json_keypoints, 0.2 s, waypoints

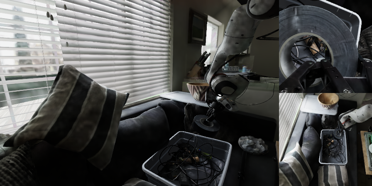R 469 -238 10, 51 -5 -86, 27 -94 22, 43. Camera 211 690 392, 66 -72 -21, -74 -67 -3
{"arm": {"points": [407.0, -231.6, 112.9, 460.3, -208.5, 3.3, 477.1, -267.9, 17.2]}}

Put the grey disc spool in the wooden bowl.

{"arm": {"points": [387.4, -242.6, 185.9, 451.7, -240.1, 84.0, 455.6, -262.1, 88.5]}}
